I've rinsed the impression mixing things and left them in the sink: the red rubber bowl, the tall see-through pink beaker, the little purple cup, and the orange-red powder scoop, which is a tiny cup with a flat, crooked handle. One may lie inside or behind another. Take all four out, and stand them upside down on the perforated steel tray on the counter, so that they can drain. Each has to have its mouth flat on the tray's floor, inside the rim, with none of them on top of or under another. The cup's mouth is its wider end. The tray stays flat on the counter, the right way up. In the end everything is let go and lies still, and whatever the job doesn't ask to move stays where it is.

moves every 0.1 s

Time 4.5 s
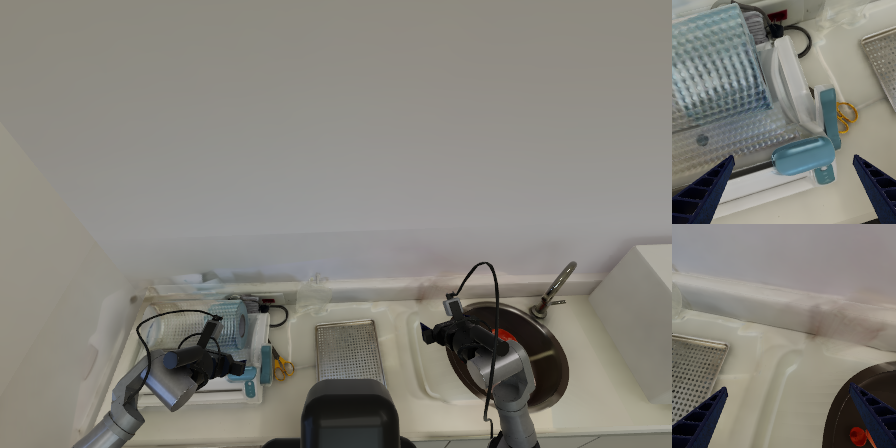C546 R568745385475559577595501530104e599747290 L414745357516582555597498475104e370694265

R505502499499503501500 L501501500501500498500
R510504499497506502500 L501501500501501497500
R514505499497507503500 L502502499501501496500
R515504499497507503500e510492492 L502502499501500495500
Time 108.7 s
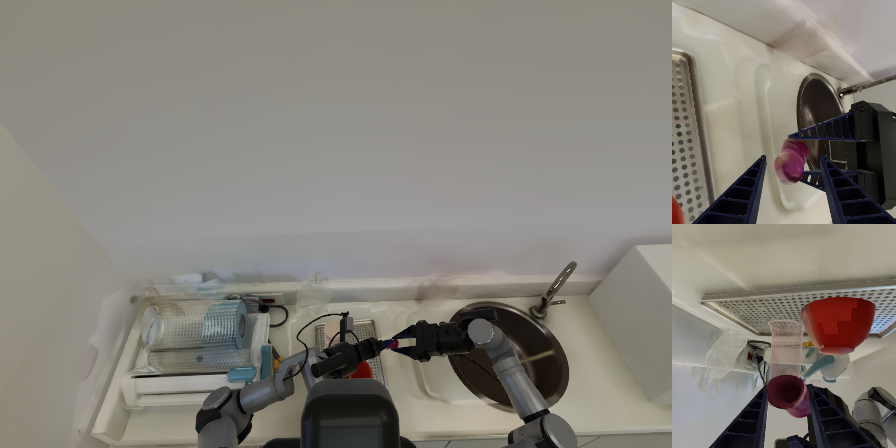C546 R535768375422559518485510402035e607729299 L531764375572544554559420487048e420749319

L507507499
L505507498
L506505500
L505504499500501500494
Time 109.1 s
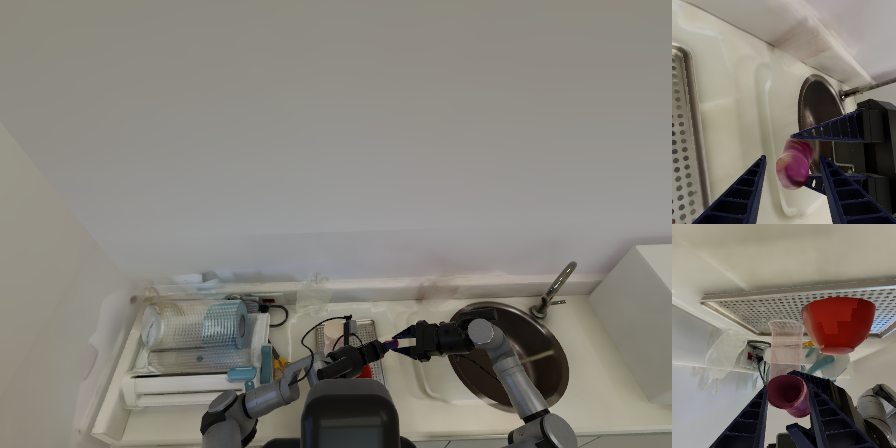C546 R535768375422559518485510402035e607729299 L534766375571544555559420487047e422752318

L502501499500501500494
L500501499500500501487
L500500500500500501487
L501499500500500500487
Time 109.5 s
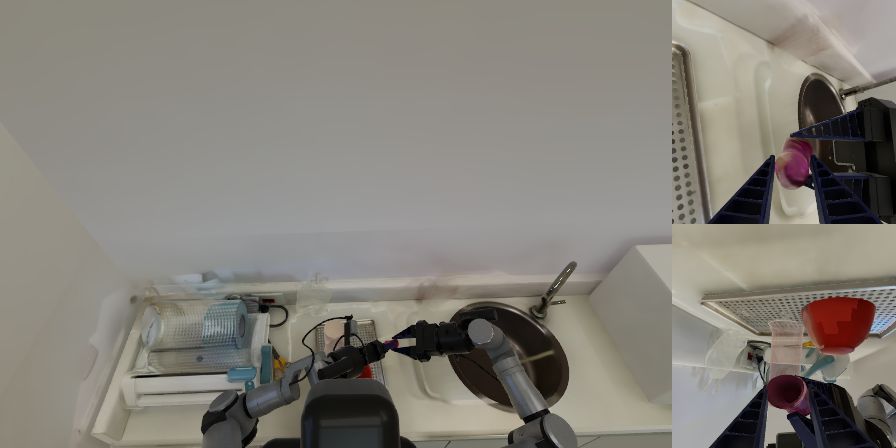C546 R535768375422559518485510402035e607729299 L534766375571544555559420487031e423752318

L500500500500500500487
L500501500500500500487
L500501500500500500487
L500501499500500500487
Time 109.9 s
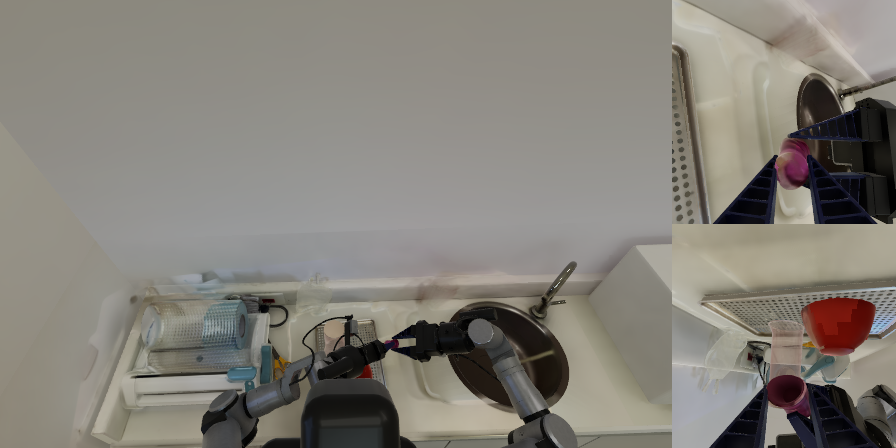C546 R535768375422560518485510402035e607729299 L534766375572544555559420486027e423751318

L500501499500500500494
L500501500500500500494
L500501500500500500494
L500501500500500500504
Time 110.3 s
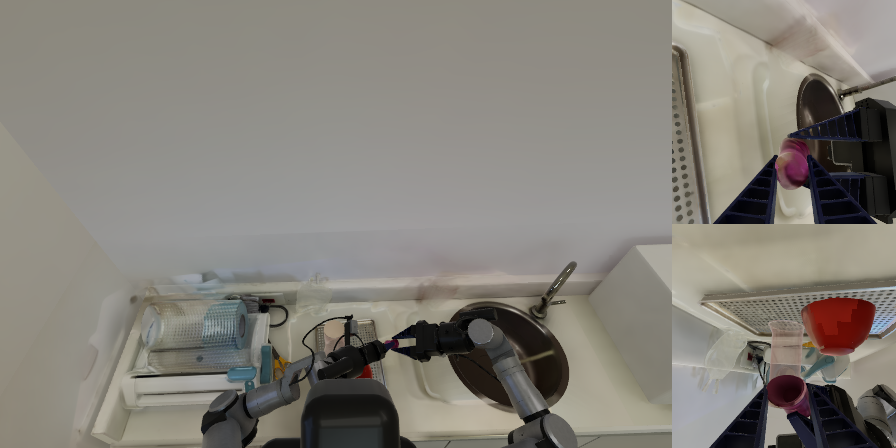C546 R535768375422560518485510402035e607729299 L534766375572543555559420486027e423752318

R500500500500500500514 L500501500
R500500500500499500507
hold
L500498500
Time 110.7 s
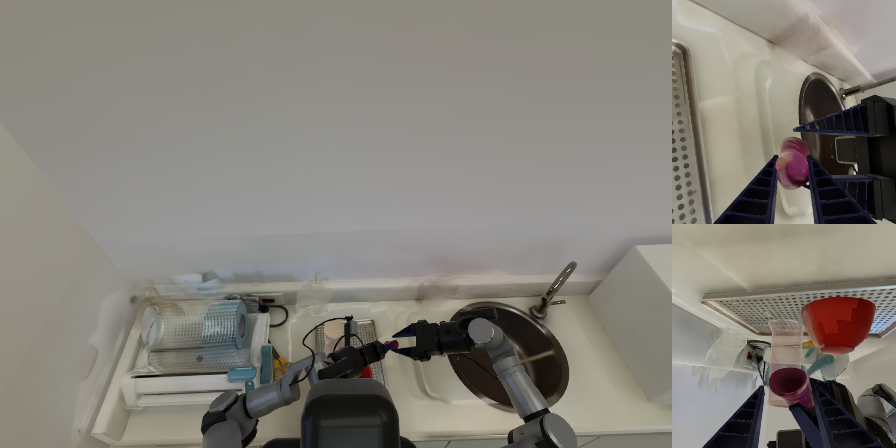C546 R535768375422559518486511402042e607729299 L534767375571544555559420487027e423752318

L500498500
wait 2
R503495499
R505490498
R507487499
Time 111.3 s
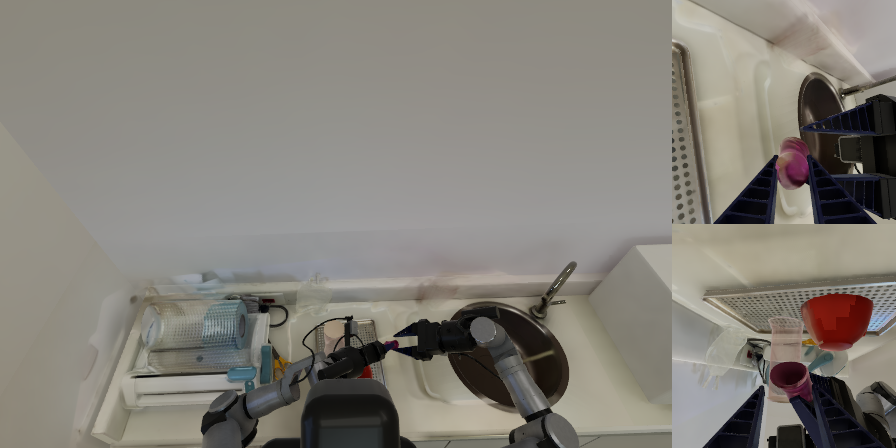C546 R536765374422559518486511402042e608727299 L534767375571544555559420487027e423752318

R507487498
R507487497
R506487497
R506487497
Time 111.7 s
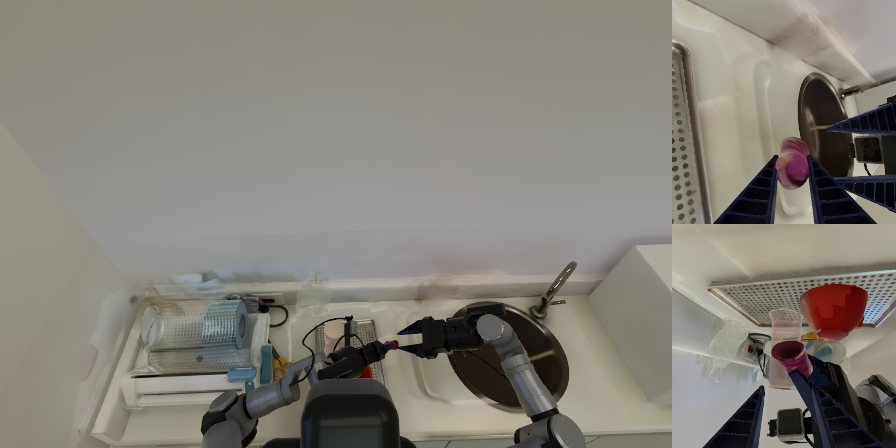C546 R539760374421559518486511402042e609724298 L534767375571544555559420487027e423752317

R506487498 L499501501
R506487498 L498502502
R505486498 L497503502
R505486498 L497504502
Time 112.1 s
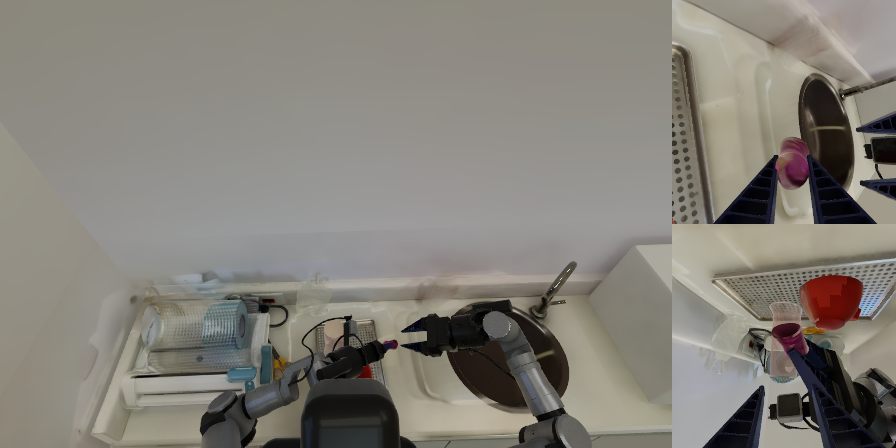C546 R541755373422559518486510402042e610722297 L533767375572543555559420486027e422752317

R504489498 L498503501
R503488499 L497505502499500503500
R503486498 L496507503498500505500
R504484499 L495506504498499506500
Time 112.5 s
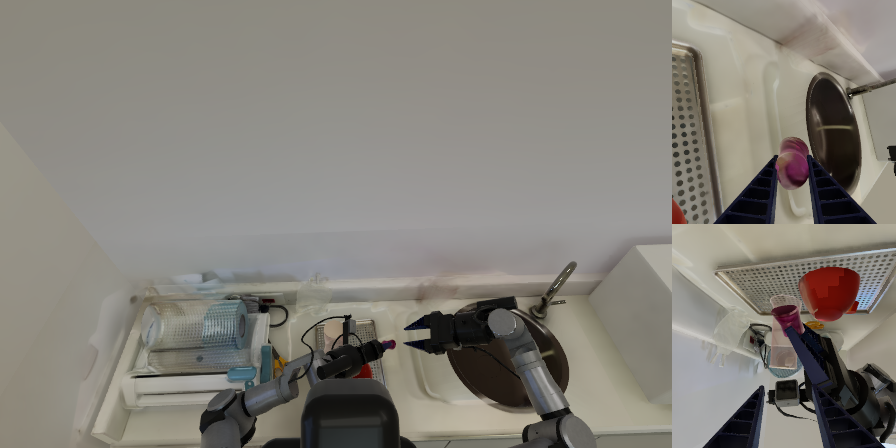C546 R542750372422559518486510402042e611719297 L532769376569547554562423488027e422750319

R504485498 L495506504498499506500
R503489499 L497505503499500504500
R502489499 L496507504498500508500
R502487499 L493511505496499512500
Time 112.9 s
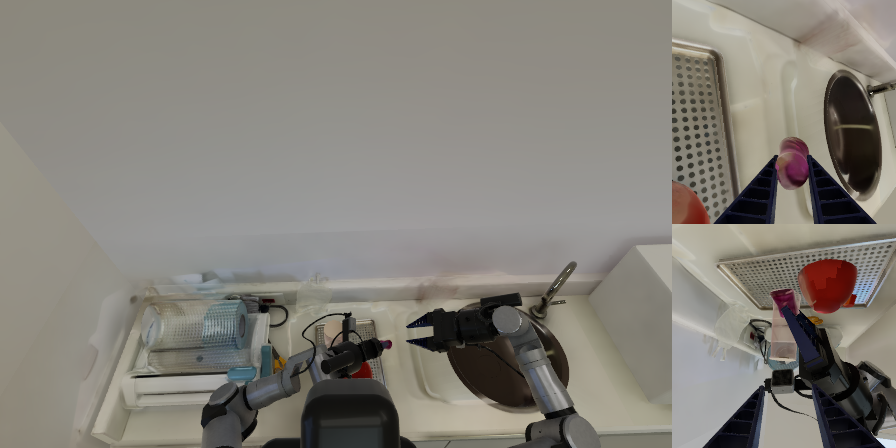C546 R544745372422559517486510402042e612717297 L529772378563556553570430491027e424747322

R502488500 L496507505497500510500
R501494500 L495509504497500510500
R501497500 L493511504496499512500
L495509503496500511500
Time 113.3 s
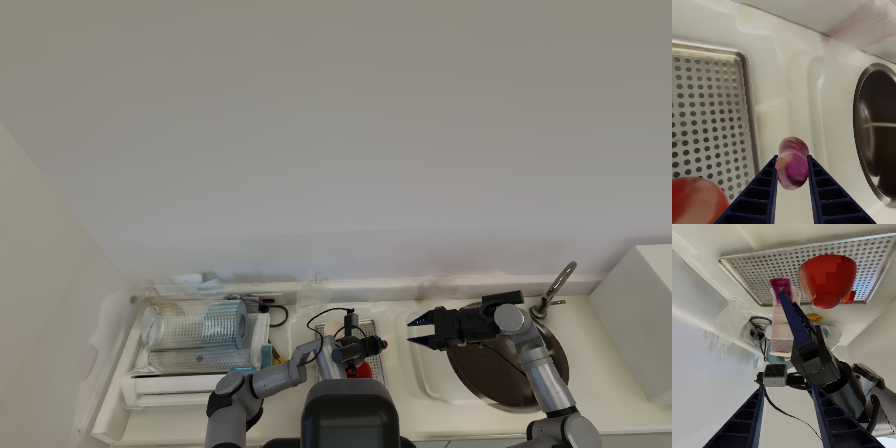C546 R544743372422559517486511402042e612715297 L527776380553568550581441495027e428742327

L495508503497500510500
L493510503497499511500e514493507
L493510502497499511500e515493506
L497505501498500506500
